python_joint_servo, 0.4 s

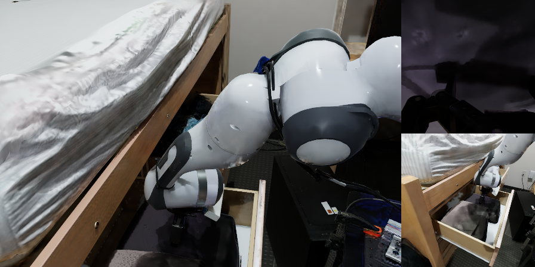R joints 27 67 -27 -98 76 155 -68, 623 -35 631, 14 3 -99, -22 98 0, 87. Camera 276 618 1414, 33 -79 -51, -92 -39 0
arm.servo_j([0.479, 1.164, -0.478, -1.709, 1.319, 2.704, -1.193])
arm.gripper.move(0.087)

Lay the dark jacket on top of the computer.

arm.servo_j([0.453, 1.210, -0.459, -1.664, 1.336, 2.712, -1.227])
arm.gripper.move(0.032)
